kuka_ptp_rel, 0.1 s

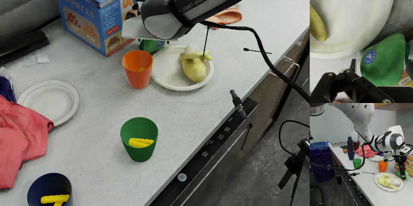R joints -7 36 -8 -95 -18 140 69, 699 -213 23, 12 -30 -95, 93 37 0, 79. Camera 338 438 612, 31 -57 -76, -88 -48 0

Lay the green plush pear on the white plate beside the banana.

GRIP(74.5)
